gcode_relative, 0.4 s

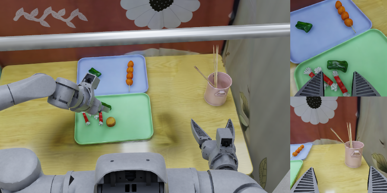R 356 -265 158, 93 -2 -37, -3 -100 -1, 119. L 499 136 62, 43 -20 -88, -44 -90 -1, 64. Camera -236 -16 1149, 58 -2 -81, -4 -100 0

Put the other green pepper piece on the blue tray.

T1 G91 G1 X0.0 Y0.0 Z0.0 A0.0 B0.0 C0.0 S119.1
T2 G91 G1 X10.5 Y-4.5 Z-5.7 A0.0 B0.0 C0.0 S63.8
